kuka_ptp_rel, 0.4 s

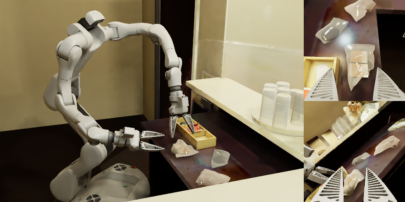R joints -68 4 33 -106 22 -34 51, 519 -274 113, 90 42 -15, 24 -75 -61, 63. L joints -47 9 125 -73 -119 35 10, 583 -90 86, 27 -30 -91, -74 -67 0, 119. Camera 973 -1670 870, -32 88 -34, 94 34 0

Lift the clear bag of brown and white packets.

R: PTP_REL {A1 0.06, A2 0.12, A3 0.32, A4 0.42, A5 0.72, A6 -0.72, A7 0.37}
R: GRIP(65.2)
L: PTP_REL {A1 -0.03, A2 -0.56, A3 -0.08, A4 -0.40, A5 0.39, A6 0.17, A7 -0.19}
L: GRIP(119.6)
